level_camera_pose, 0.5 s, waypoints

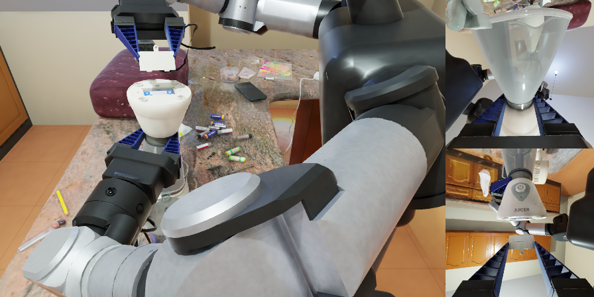R -111 187 524, 24 39 -89, 95 10 30, 56. L -115 324 502, 21 -7 97, -98 -7 21, 54. Camera 588, 0 59 81, 100 0 0
R472547381524539411595510530056 L471581375521493597402493521054

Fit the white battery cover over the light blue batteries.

R472550380526530408595509529051 L471581375521493597402492521013
